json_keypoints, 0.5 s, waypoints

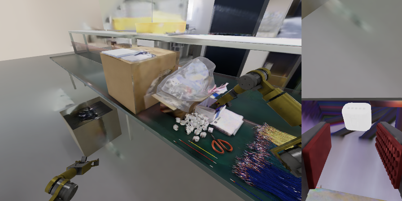R 738 -425 60, 56 11 -82, -53 81 -25, 38. L 569 423 -274, 74 1 -67, 2 -100 1, 83. Base. Camera 52 -2 533, 85 0 -53, 0 -100 -1
{"right": {"points": [671.0, -438.4, 158.5, 753.2, -448.7, 66.9, 722.5, -401.3, 52.6]}, "left": {"points": [479.2, 422.0, -193.9, 569.6, 371.4, -273.3, 567.5, 474.3, -274.6]}, "base": [0.0, 0.0, 0.000]}

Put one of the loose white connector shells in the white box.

{"right": {"points": [636.9, -467.3, 203.3, 721.5, -449.4, 115.1, 686.2, -403.1, 110.0]}, "left": {"points": [479.0, 422.0, -193.9, 569.6, 371.4, -273.2, 567.4, 474.4, -274.6]}}
